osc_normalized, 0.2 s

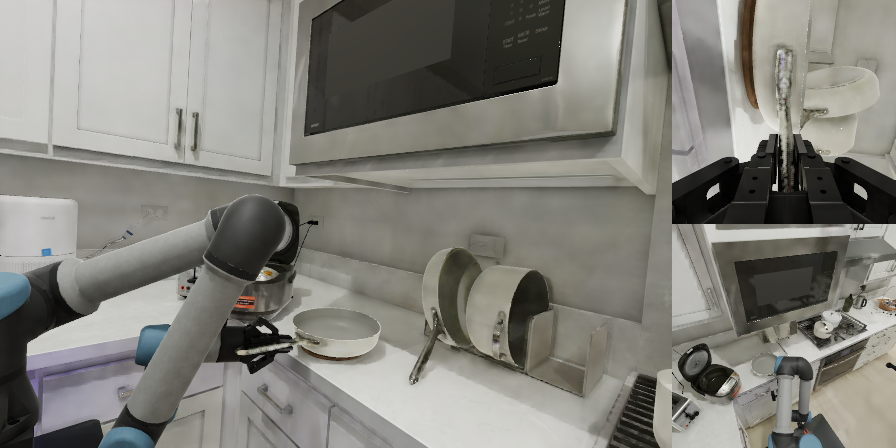R 505 -74 64, 96 -26 -12, 13 2 99, 12. Camera 60 -701 386, 68 73 -4, 73 -68 7

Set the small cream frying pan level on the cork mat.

[-0.003, 0.000, 0.000, 0.000, 0.000, 0.000, 1.00]
